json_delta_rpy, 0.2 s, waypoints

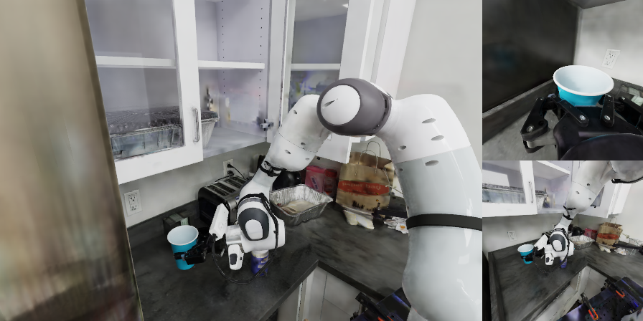R 574 336 206, 55 80 -23, 83 -56 2, 81. Camera -89 473 738, 82 -46 -34, -48 -87 0

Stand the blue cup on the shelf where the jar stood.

{"arm": {"position": {"x": -12.1, "y": -53.6, "z": 69.1}, "rotation": {"roll": 0.1, "pitch": 1.7, "yaw": 1.0}}}
